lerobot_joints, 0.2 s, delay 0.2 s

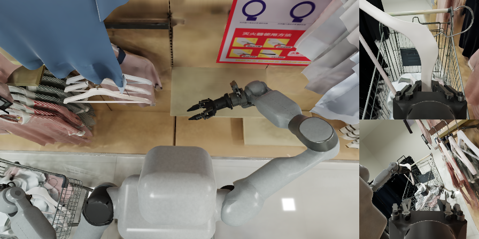R joints 59 38 -121 91 103 -3 -76, 385 -76 290, -28 93 -25, 84 10 -53, 64. L joints 115 -63 -104 -109 -90 40 -52, 33 819 155, 10 77 -63, 99 -14 -2, 24. Camera -9 -47 1312, 34 2 -94, 2 -100 -1
{"right_j1.pos": 59.5, "right_j2.pos": 37.6, "right_j3.pos": -120.6, "right_j4.pos": 91.5, "right_j5.pos": 103.4, "right_j6.pos": -2.8, "right_j7.pos": -75.5, "right_grip.pos": 72, "left_j1.pos": 115.4, "left_j2.pos": -63.2, "left_j3.pos": -104.0, "left_j4.pos": -108.7, "left_j5.pos": -89.6, "left_j6.pos": 40.5, "left_j7.pos": -52.3, "left_grip.pos": 27}

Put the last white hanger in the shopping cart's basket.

{"right_j1.pos": 59.5, "right_j2.pos": 37.6, "right_j3.pos": -120.6, "right_j4.pos": 91.5, "right_j5.pos": 103.4, "right_j6.pos": -2.8, "right_j7.pos": -75.5, "right_grip.pos": 73, "left_j1.pos": 116.8, "left_j2.pos": -54.5, "left_j3.pos": -85.4, "left_j4.pos": -87.1, "left_j5.pos": -83.2, "left_j6.pos": 39.2, "left_j7.pos": -36.3, "left_grip.pos": 0}
